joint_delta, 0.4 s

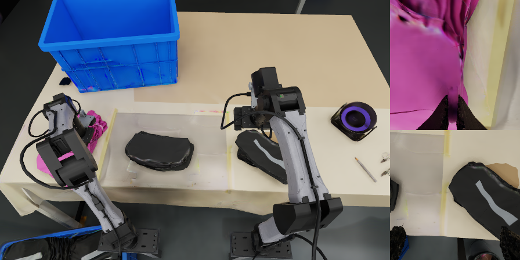R joints 11 90 105 -83 3 7, 330 -175 281, 37 2 -93, 5 -100 0, 92. L joints 32 120 99 -66 -5 35, 339 461 73, -2 9 -100, -7 -99 -9, 9. Camera -91 -5 914, 52 2 -85, 4 -100 0

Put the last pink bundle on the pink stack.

R500500500500500500501 L498494495509501503491
